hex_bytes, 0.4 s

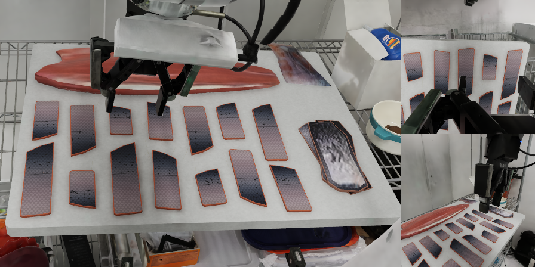R -31 469 597, -13 99 2, -97 -13 -20, 66. Camera 744, 8 64 76, 99 -13 0

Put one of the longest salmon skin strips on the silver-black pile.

6C37AD9FC858810822426
